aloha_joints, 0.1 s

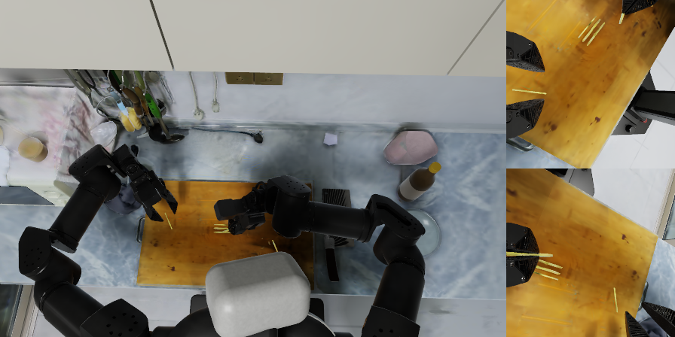R joints -64 -26 81 -114 -19 58 52, 333 82 115, -14 44 -89, 95 32 0, 1. L joints -51 56 -58 -77 5 -38 -97, 369 284 121, -37 -28 -88, -59 81 -1, 36. Camera 62 -10 1304, 37 2 -93, 3 -100 -1
[-0.896, 0.983, -1.018, -1.337, 0.082, -0.655, -1.696, 0.39, -1.124, -0.455, 1.406, -1.986, -0.337, 1.004, 0.904, 0.01]

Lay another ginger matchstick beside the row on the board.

[-0.899, 0.945, -1.031, -1.254, 0.068, -0.718, -1.704, 0.26, -1.082, -0.427, 1.389, -1.975, -0.345, 1.055, 0.852, 0.00]
